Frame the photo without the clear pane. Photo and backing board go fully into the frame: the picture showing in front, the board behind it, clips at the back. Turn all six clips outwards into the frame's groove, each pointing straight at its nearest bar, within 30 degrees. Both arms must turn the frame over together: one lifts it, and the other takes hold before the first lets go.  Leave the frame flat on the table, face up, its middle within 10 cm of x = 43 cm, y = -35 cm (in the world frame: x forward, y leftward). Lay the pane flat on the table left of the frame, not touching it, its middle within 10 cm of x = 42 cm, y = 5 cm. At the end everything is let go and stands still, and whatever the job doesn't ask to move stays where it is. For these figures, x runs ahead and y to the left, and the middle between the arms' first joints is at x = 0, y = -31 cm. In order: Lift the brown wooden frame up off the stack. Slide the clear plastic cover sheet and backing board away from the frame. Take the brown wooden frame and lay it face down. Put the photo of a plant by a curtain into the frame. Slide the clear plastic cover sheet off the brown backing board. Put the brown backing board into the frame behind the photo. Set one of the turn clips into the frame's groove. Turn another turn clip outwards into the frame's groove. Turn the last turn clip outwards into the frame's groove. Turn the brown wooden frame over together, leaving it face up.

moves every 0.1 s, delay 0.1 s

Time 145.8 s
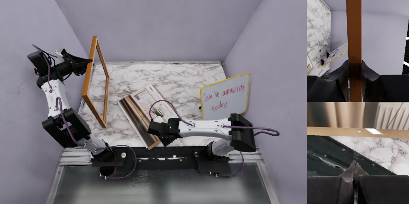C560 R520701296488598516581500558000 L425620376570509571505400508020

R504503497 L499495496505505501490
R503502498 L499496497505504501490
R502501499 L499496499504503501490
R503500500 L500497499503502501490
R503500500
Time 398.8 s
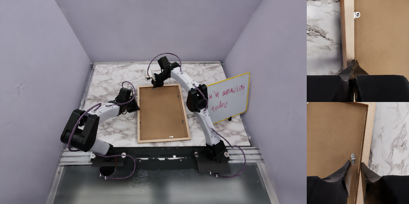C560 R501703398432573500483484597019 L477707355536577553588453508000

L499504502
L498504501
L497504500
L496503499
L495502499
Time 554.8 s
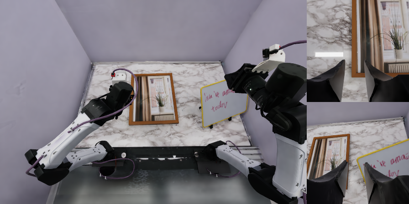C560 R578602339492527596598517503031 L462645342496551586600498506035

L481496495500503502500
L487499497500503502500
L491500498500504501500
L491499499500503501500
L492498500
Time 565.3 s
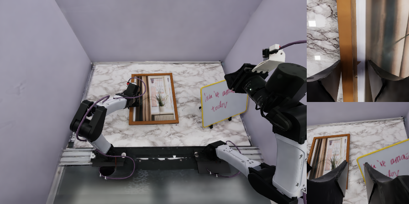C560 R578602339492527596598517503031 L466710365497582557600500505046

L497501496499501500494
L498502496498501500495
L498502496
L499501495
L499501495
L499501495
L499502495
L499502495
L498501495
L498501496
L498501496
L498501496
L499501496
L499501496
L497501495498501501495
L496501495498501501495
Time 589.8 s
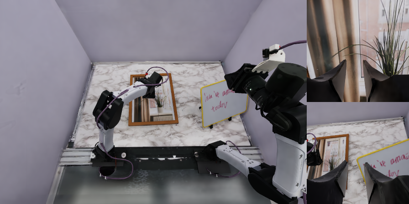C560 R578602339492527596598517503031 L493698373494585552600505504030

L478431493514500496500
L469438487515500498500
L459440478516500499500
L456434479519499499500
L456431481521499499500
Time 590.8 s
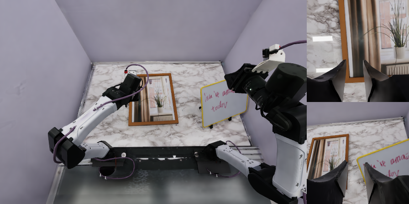C560 R578602339492527596598517503031 L471665354500569573600499502030

L452444472517498502500
L451447471517498502500
L452448470516499503500
L453450469516499503500
L466462478511499503500
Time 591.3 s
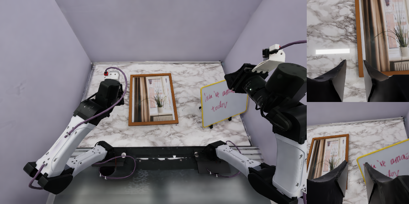C560 R578602339492527596598517503031 L453647342499553585600499503030

L481473487508500502500
L493481496505501501500
L497481500505501500500
L498480500506501499500
L498479500507501498500
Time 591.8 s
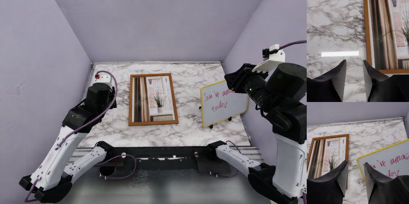C560 R578602339492527596598517503031 L449645339496553585600502503030

L498478500507500497500
L498480500506500497500
L499487501504500498500
L500496501
L501501501
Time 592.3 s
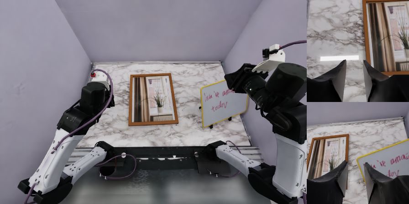C560 R578602339492527596598517503031 L448640338498548588600501502030

L501501502
L501501502
L501501502
L501501501
L501502501
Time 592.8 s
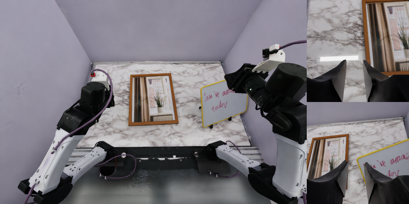C560 R578602339492527596598517503031 L448639338498547588600500502030

L501502501
L500502501
L500502500
L500503500
L500502500
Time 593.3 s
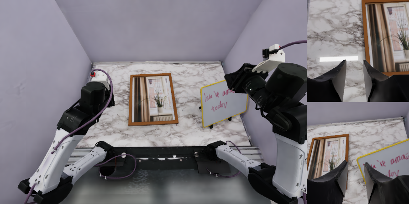C560 R578602339492527596598517503031 L448639339498547588600500502030

L500502500
L500502500
L500502500
hold
hold
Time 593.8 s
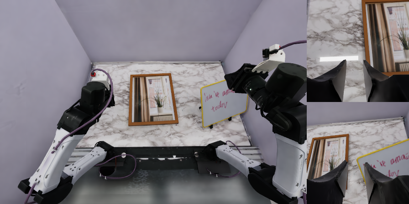C560 R578602339492527596598517503031 L448639339498547588600500502030

hold
hold
hold
hold
hold
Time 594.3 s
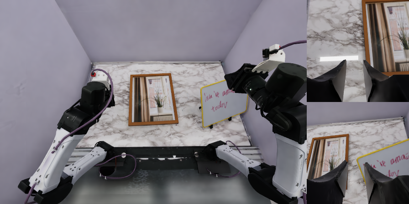C560 R578602339492527596598517503031 L448640339498548588600500502030

done
